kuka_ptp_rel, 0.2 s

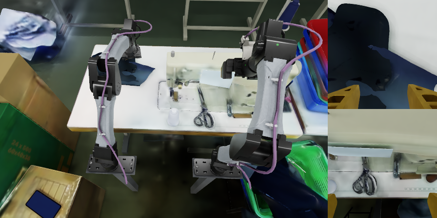R joints -12 76 97 -83 -6 -10, 274 -270 307, 47 1 -88, 0 -100 0, 93. L joints -6 133 121 -52 -7 -15, 554 194 106, 44 8 -89, 19 -98 1, 45. Camera -195 -9 838, 50 2 -86, 4 -100 0

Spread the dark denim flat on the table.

L: PTP_REL {A1 -0.21, A2 2.90, A3 3.87, A4 -1.20, A5 -0.26, A6 -0.43}
L: GRIP(44.9)
